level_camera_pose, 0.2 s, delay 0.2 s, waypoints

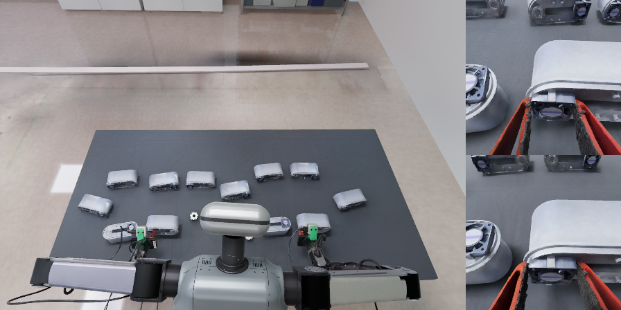R 366 1222 411, -3 53 85, 100 2 3, 38. L -359 1225 396, 0 55 84, 100 -1 1, 39. Camera 1303, 2 82 57, 100 -2 0
R592805353497553585600502503038 L410806349500555584600499501039

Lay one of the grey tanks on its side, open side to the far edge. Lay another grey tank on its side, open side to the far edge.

R591809351498545589600501502000 L411810347500547588600499501000
